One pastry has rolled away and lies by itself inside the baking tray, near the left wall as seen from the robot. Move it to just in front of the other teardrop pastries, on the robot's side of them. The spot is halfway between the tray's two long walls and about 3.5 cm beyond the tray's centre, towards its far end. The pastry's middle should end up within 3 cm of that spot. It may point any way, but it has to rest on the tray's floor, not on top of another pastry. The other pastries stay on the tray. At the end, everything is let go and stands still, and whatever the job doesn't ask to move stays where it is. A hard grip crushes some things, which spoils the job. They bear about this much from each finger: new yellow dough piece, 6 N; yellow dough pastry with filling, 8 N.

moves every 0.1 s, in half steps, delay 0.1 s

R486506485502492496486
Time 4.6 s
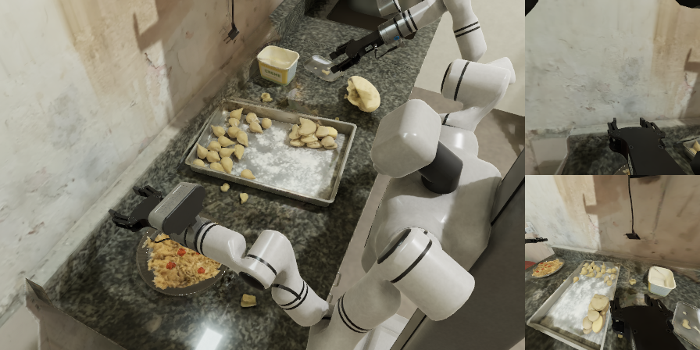C550 R551676502420559502506504600062e639663470 L434670380419525553554499584062e533691322

R475514470507486491487
R455522448511474484492
R441528433514466480500
R430528421515460479500
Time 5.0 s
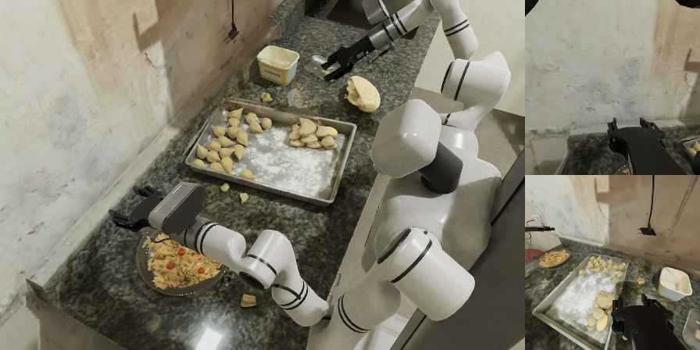C550 R541682490428569491486498599049e631660476 L434670380419525553554499584062e533691322

R426530416516458476500
R424528415519456477500
R423528418519454477500
R422528416517456478500
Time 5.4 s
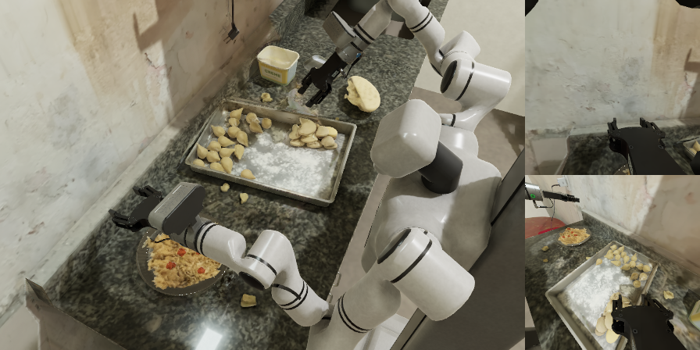C550 R528690474445581480458493590049e614655483 L434670380419525553554499584062e533691322

R420526417517456478500
R418526414517456478500
R417526412517456478500
R423526413515458479500
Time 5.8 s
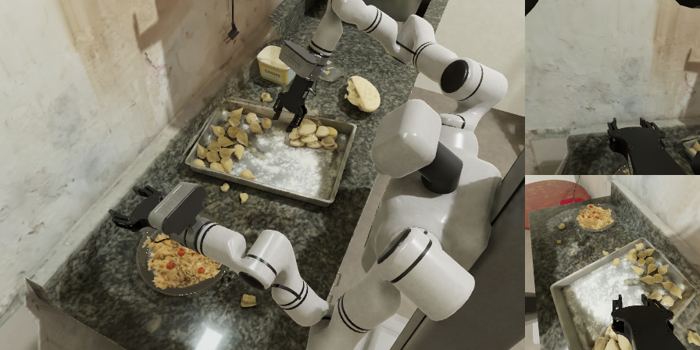C550 R512697457468592478431493572049e586647482 L434670380419525553554499584062e533691322

R426526416514460480500
R439522425510466482500
R449520435510472485500
R466514455507480489500
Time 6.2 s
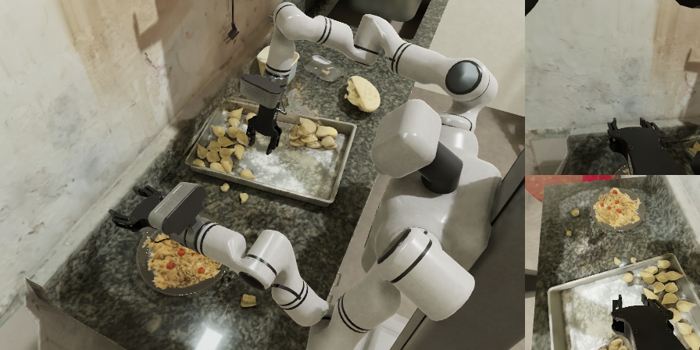C550 R500703443486597481415498552049e562641470 L434670380419525553554499584062e533691322

R475510466505486492500
R486506485502494496500
R496502493
hold
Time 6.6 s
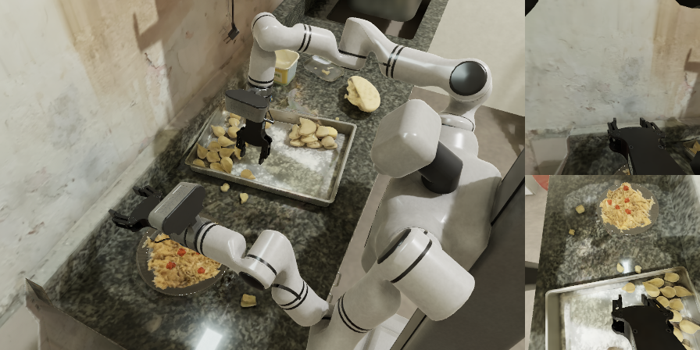C550 R497704439490598482412500547049e555639462 L434670380419525553554499584062e533691322

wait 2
R496516493
R490532487
R490548483
R491554485
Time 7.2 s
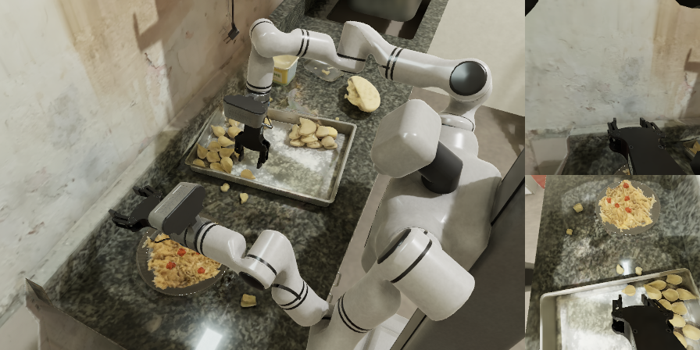C550 R495709437490598482412500547049e554641461 L434670380419525553554499584062e533691322

R495548487
R498540492
R500526496
R501518497
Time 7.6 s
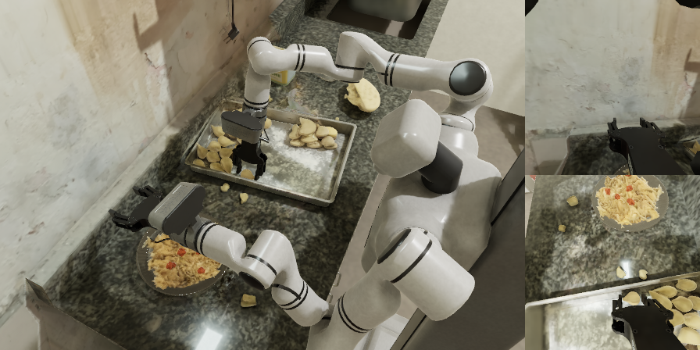C550 R494717436490598482412500547049e554645459 L434670380419525553554499584062e533691322

R499508498500502500495
R500504500500502500495
R500502500500500500495
R500500500500500500495
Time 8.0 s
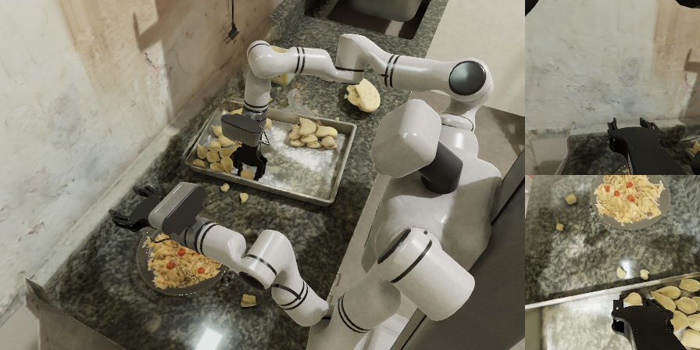C550 R494718435490598482412500547044e554646459 L434670380419525553554499584062e533691322

R500500500500500500495
hold
hold
hold
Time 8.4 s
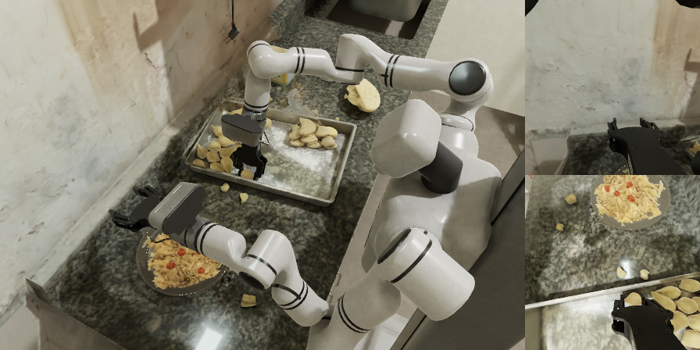C550 R494718435490598482412500547040e554645459 L434670380419525553554499584062e533691322

hold
R500486504
R502472508
R506458522
R512452535
R506468526
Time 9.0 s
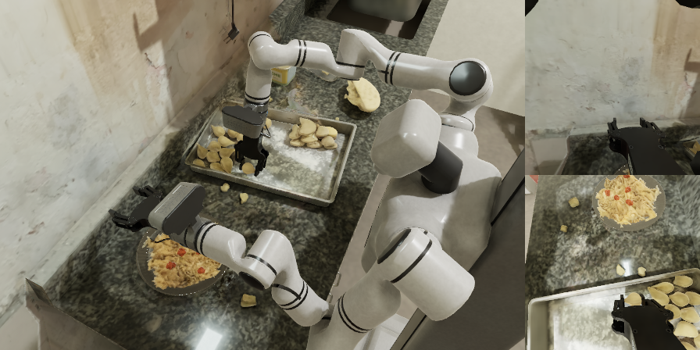C550 R496711439491598482412500547040e554643461 L434670380419525553554499584062e533691322

R501488509
hold
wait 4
R508494521500510500500
R515488540500520500500
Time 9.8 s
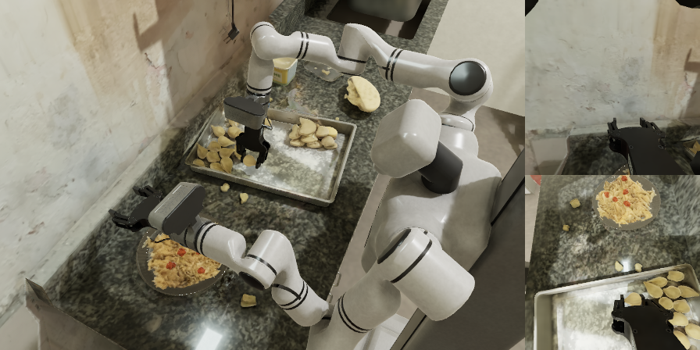C550 R496709441490598482413500550040e557642464 L434670380419525553554499584062e533691322

R528496570500534500500
R532506585500544500500
R532528581502542499500
R525542562502538499500
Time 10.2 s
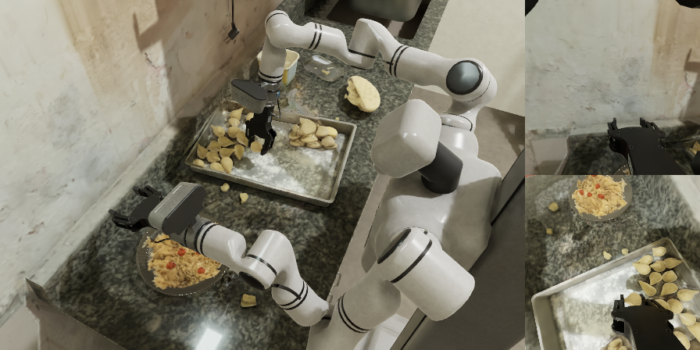C550 R502710456485598486430500572040e564644471 L434670380419525553554499584062e533691322

R514542536500526500500
R507536519500516500500
R503524505500508500500
R503518501
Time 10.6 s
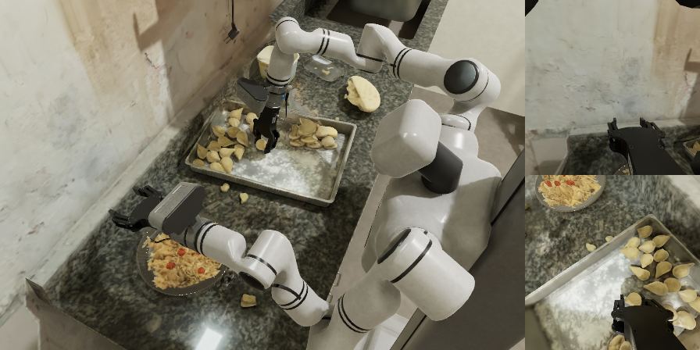C550 R504717461484598488441500581040e569649474 L434670380419525553554499584062e533691322

R500510500
R502506499
R500502500
hold
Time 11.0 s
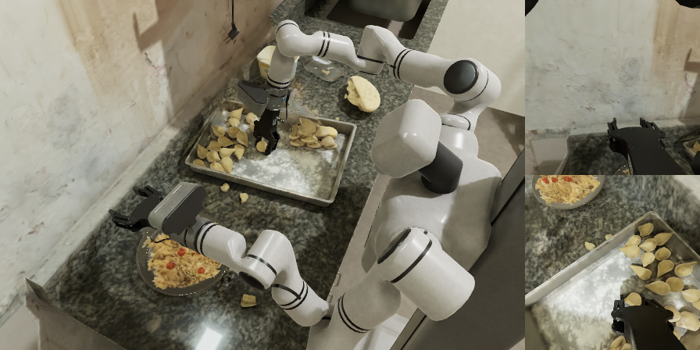C550 R504718461483598488441500581040e569650474 L434670380419525553554499584062e533691322

R500502500500502500512
R500502500500502500512
R500498500500500500508
R503494501
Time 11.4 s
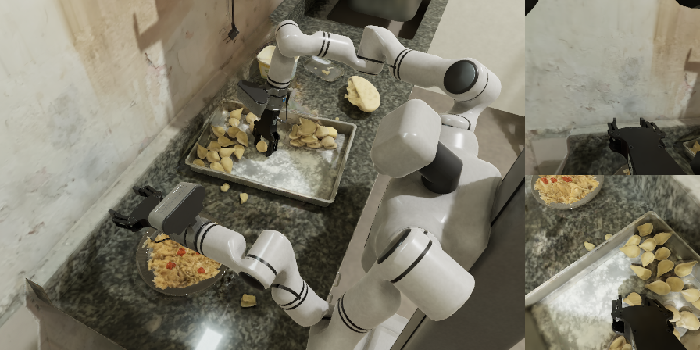C550 R504718461483598488441500581051e569649474 L434670380419525553554499584062e533691322

R504476502
R506460506
R507446508
R510440508
